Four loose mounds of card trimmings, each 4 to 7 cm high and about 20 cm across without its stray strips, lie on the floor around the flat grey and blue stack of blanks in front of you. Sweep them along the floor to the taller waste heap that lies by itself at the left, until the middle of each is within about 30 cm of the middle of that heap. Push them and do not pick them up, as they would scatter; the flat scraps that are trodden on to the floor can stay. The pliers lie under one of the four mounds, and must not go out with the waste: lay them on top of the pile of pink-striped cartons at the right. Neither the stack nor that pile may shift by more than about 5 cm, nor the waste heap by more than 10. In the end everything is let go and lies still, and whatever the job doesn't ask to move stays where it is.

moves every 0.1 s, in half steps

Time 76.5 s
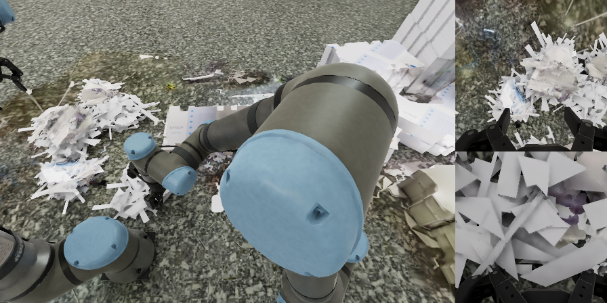C555 R443688328500600500550500586088 L327620381500600500532500595088

R469502504500512500500
R469502504500512500500
R469502504500512500500
R469500504498512499500
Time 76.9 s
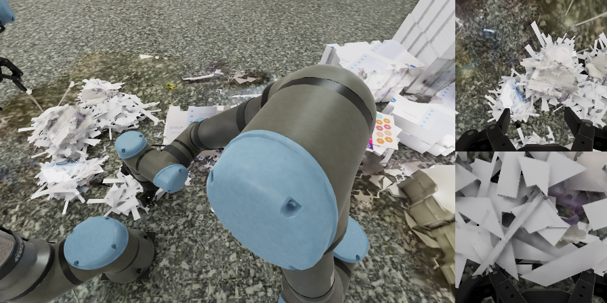C555 R437688329500600500557500582088 L327620381500600500532500595088

R478502503500508500500
R477502505500508500500
R475502506501510498500
R469500511501512498500
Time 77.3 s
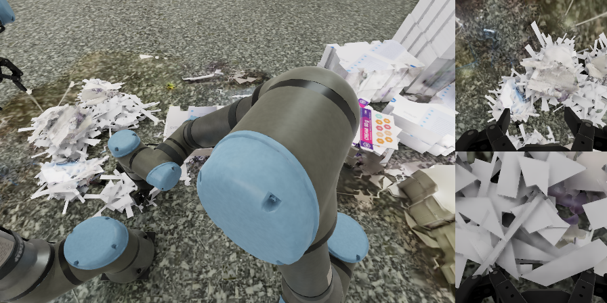C555 R432688330500600500562500579088 L327620381500600500532500595088

R470502509498512499500
R470502509500512500500
R470502509498512499500
R471502511501512498500
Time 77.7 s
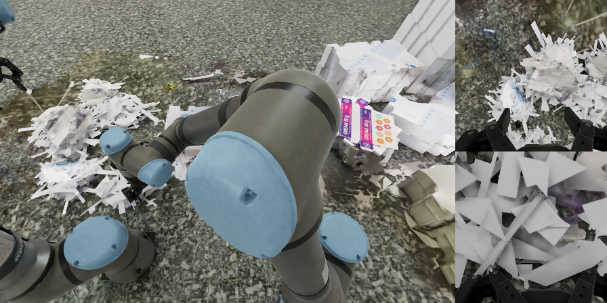C555 R426688332500600500568500574088 L327620381500600500532500595088

R479502508500508500500
R479502508500510500500
R475502511500510500500
R470502513500512500500
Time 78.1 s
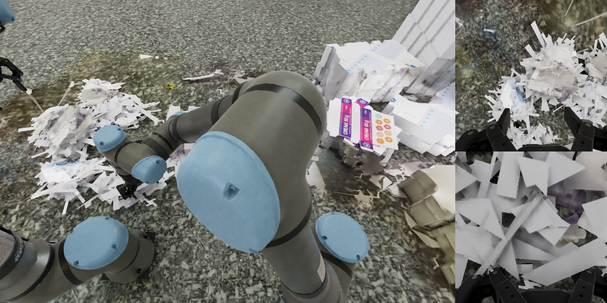C555 R422688334500600500572500569088 L327620381500600500532500595088

R472504514500512500500
R472502514498512499500
R472502514499512497500
R472502514501512498500
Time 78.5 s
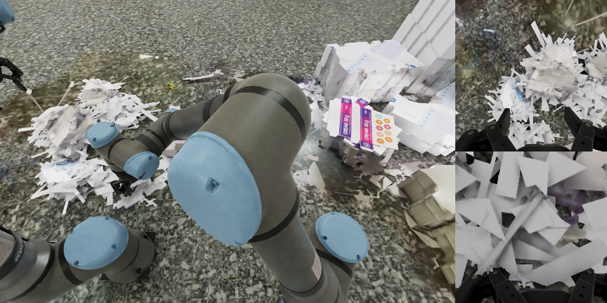C555 R416688337500600500577500563088 L327620381500600500532500595088

R480504510500510500500
R480502510500508500500
R479502514498510499500
R475502519501512498500
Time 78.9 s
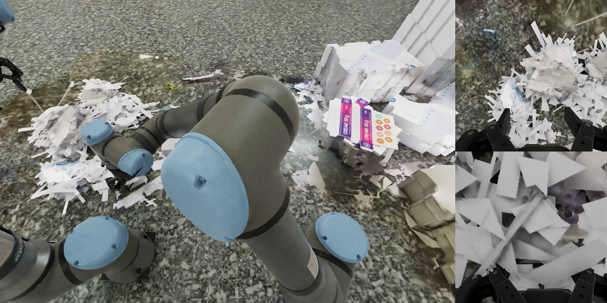C555 R412688339500600500581500558088 L327620381500600500532500595088

R475504519500512500500
R477502520500510500500
R475502519498512499500
R477502520498512499500
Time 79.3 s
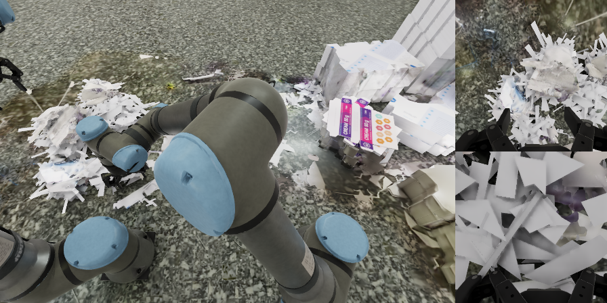C555 R407688343500600500585500552088 L327620381500600500532500595088

R480504516500510500500
R481502519500508500500
R482502523501508498500
R480502527501508498500
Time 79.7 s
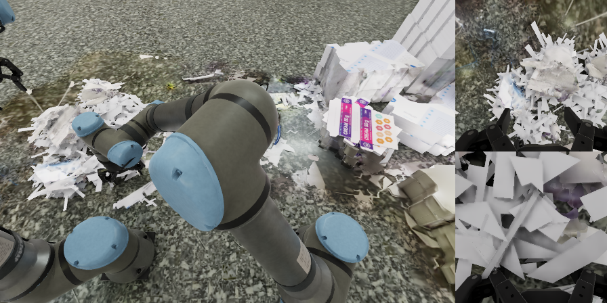C555 R403688346500600500588500547088 L327620381500600500532500595088

R483504526500506500500
R481504525500506500500
R481504525498506499500
R480502527501508498500
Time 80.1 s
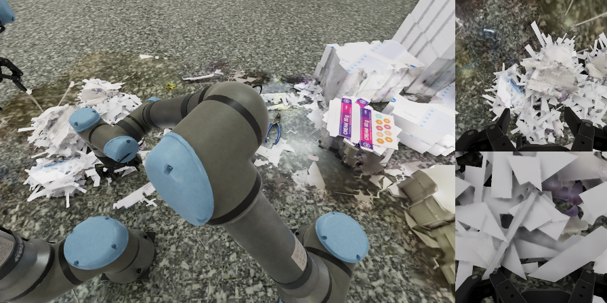C555 R399688351500600500590500544088 L327620381500600500532500595088

R483502526500506500500
R485502527
R489504528
R488504530
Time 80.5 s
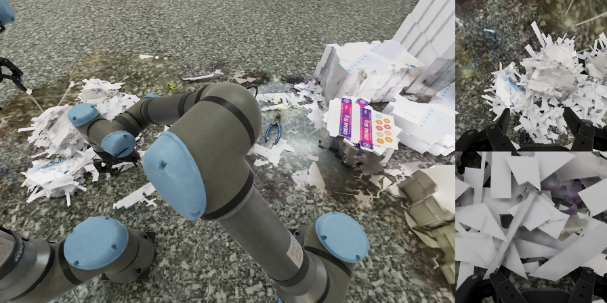C555 R396688356500600500591500542088 L327620381500600500532500595088

R487504532499502497500
R487502532
R489502532
R490502530
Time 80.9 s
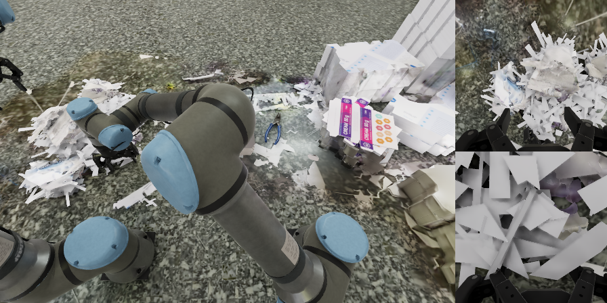C555 R394688361500600500591500541088 L327620381500600500532500595088

R488504530
R495492515
R501480503
R506470494
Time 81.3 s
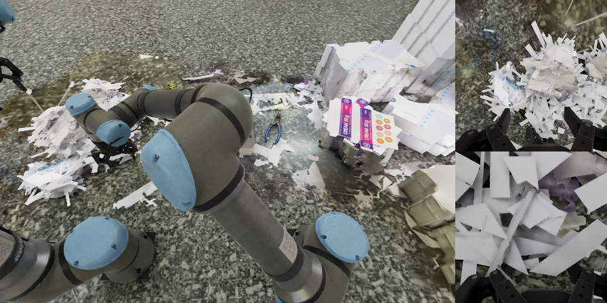C555 R393686364501600500591500541088 L327620381500600500532500595088

R504466493
R505466491
R505466491
R505466491
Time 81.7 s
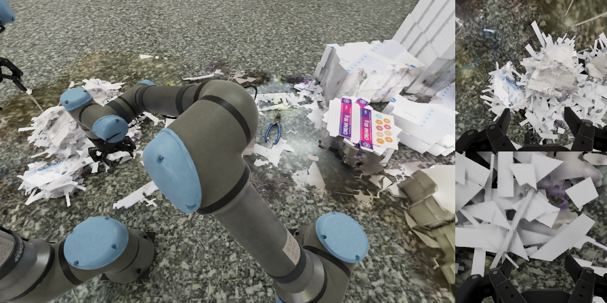C555 R393681362501600500591500541088 L327620381500600500532500595088

R505468491
R504466495
R503466497
R501464498
